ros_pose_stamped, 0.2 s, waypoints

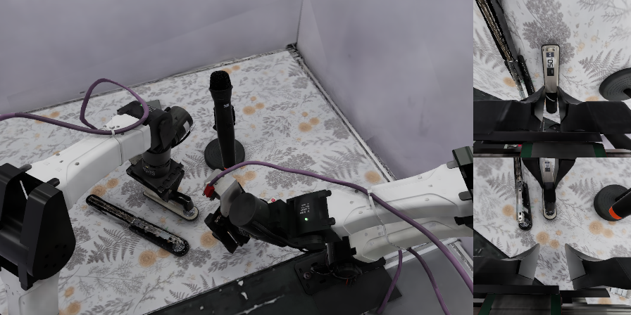R 160 -82 72, 66 49 -57, 59 -80 0, 56. L 282 18 64, 16 19 -97, 63 -78 -5, 26. Camera -124 -19 729, 55 -19 -82, -34 -94 -1
right_pose: {position: {x: 0.1600, y: -0.0821, z: 0.0722}, orientation: {x: -0.841, y: -0.278, z: -0.441, w: 0.144}}
right_gripper: {position: 0.0558}
left_pose: {position: {x: 0.2820, y: 0.0183, z: 0.0644}, orientation: {x: -0.937, y: -0.327, z: -0.108, w: 0.066}}
left_gripper: {position: 0.0264}

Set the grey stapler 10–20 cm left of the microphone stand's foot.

right_pose: {position: {x: 0.1601, y: -0.0822, z: 0.0722}, orientation: {x: -0.841, y: -0.278, z: -0.441, w: 0.143}}
right_gripper: {position: 0.0556}
left_pose: {position: {x: 0.2976, y: 0.0146, z: 0.0922}, orientation: {x: -0.949, y: -0.289, z: -0.108, w: 0.056}}
left_gripper: {position: 0.0004}
